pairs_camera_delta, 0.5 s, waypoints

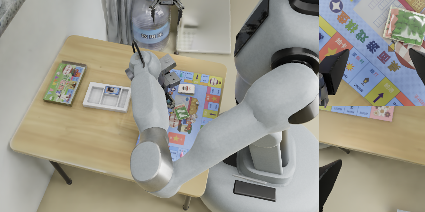R 29 -341 1324, -2 88 48, -100 -4 3, 98. L 32 -20 1225, 27 35 90, 53 72 -44, 74. Camera 1101, -1 -52 -86

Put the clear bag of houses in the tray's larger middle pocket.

R: position x=+0 y=+0 z=+0 rotation rx=+0.0 ry=+0.1 rz=+0.0 | L: position x=+52 y=+23 z=+0 rotation rx=-0.2 ry=+5.8 rz=+10.3 grip=+1
